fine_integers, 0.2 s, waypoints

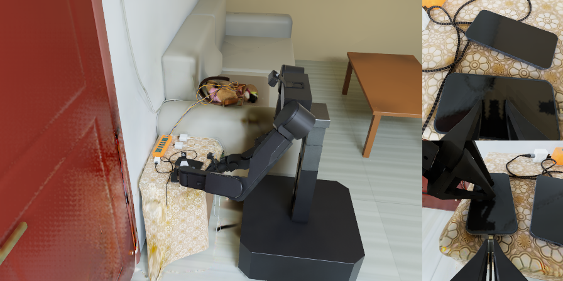R 400 50 19, 86 15 -49, 16 -99 -1, 6. L 497 72 24, 18 -69 -70, -97 -24 -1, 28. Camera 162 1500 1239, 11 -82 -56, -99 -14 0
40026,5008,1859,-26269,-2080,-15392,625,49737,7231,2367,19877,-15711,8455,2810

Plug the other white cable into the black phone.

40036,4991,1813,-26271,-2090,-15410,0,49357,7042,1855,19849,-15695,8283,2845
